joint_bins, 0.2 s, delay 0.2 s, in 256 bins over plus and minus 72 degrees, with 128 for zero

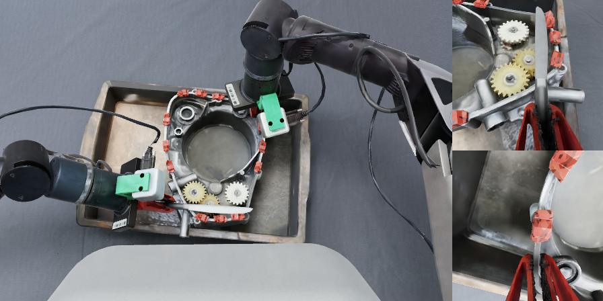R joints 29 169 -108 -6 -88 -133, 502 -87 92, -12 -1 -99, -28 96 3, 4. L joints -14 133 -60 -2 35 35, 326 71 110, -9 -79 -61, -100 8 4, 12. Camera 147 7 885, 33 -5 -94, -3 -100 4

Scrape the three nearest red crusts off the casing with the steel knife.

128 128 128 128 128 128 0 128 127 130 129 128 126 0
